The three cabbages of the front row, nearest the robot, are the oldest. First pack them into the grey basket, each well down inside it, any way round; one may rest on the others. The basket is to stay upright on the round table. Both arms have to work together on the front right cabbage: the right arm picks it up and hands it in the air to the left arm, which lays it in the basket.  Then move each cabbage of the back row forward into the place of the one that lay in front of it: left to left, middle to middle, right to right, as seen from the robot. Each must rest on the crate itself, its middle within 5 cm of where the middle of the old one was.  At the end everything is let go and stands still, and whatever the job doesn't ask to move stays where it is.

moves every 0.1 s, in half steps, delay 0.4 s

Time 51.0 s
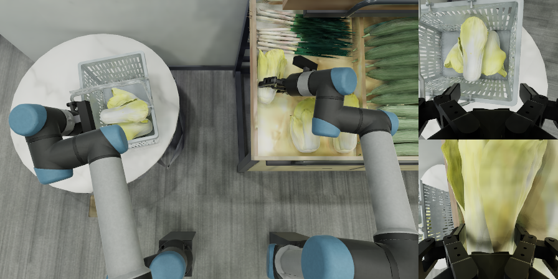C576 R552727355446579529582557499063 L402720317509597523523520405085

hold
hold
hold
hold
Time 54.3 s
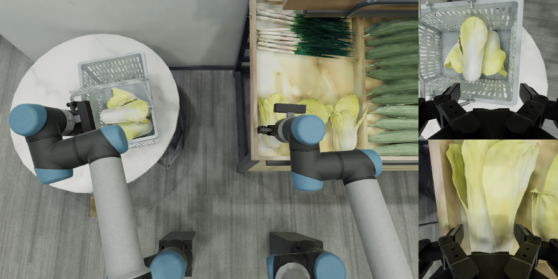C576 R557730314494597525600507497073 L402720317509597523523520405085

R503420408
R501452427
R499470450
R500486478
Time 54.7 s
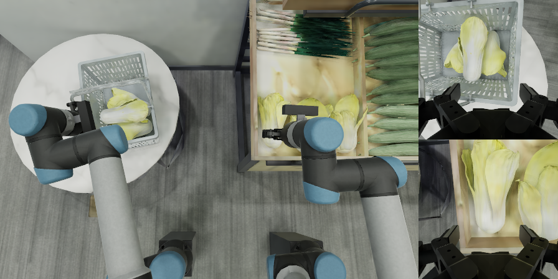C576 R558710304494597524600507497085 L402720317509597523523520405085

R499494491
hold
hold
hold
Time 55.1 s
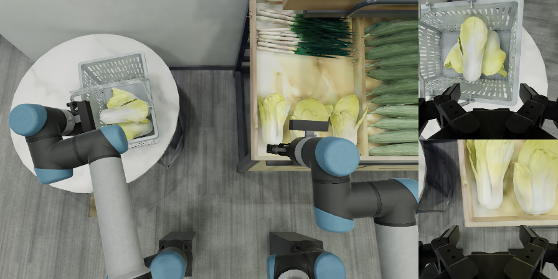C576 R558701292493597525600508497085 L402720317509597523523520405085

hold
hold
hold
hold
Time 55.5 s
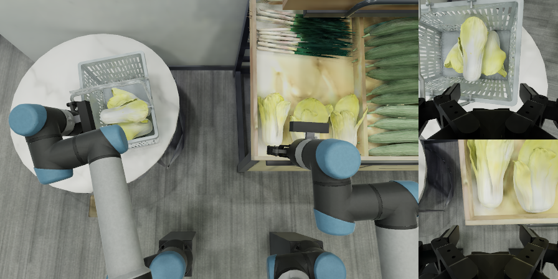C576 R558701291493597525600508497085 L402720317509597523523520405085

hold
hold
hold
hold
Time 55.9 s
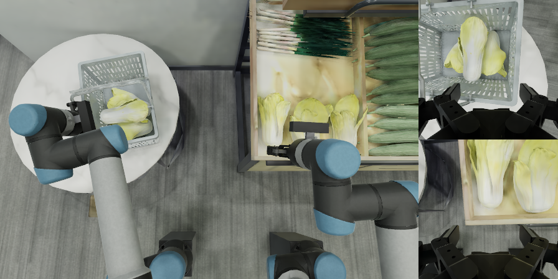C576 R558701291493597525600508497085 L402720317509597523523520405085

hold
hold
hold
hold
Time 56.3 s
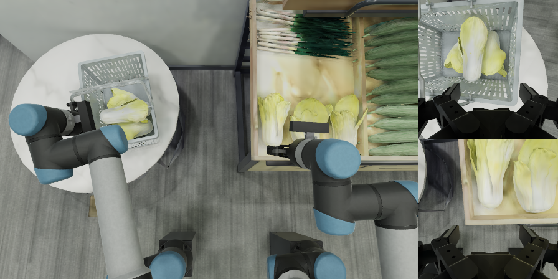C576 R558701291493597525600507497085 L402720317509597523523520405085

done
